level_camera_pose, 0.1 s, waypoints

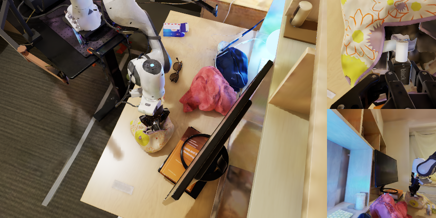R -47 1052 445, 0 96 -27, 92 11 38, 28. Camera 1138, -1 89 45, 100 1 0
R488763361500596473592511538028

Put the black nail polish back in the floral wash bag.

R488763361500596473591511539010
